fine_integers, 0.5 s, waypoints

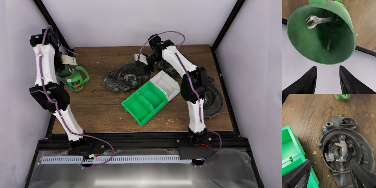R 397 -16 185, -4 71 -70, 99 12 6, 60. L 405 429 236, 13 32 -94, -95 -22 -20, 34. Camera -141 -13 916, 46 -1 -89, -6 -100 -2
39655,-1616,18522,-16249,-18846,-7459,6009,40484,42929,23581,-22219,17127,1337,3366

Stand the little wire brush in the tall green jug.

39655,-1616,18522,-16248,-18847,-7459,6012,38305,42458,31215,-21264,16035,-584,6042
